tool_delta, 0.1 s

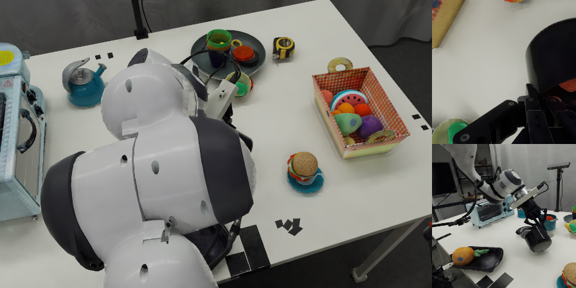R 41 823 625, 58 80 14, -51 49 -71, 6. Camera 926, 0 82 57, 100 0 0

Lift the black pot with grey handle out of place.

R493497494520511482494
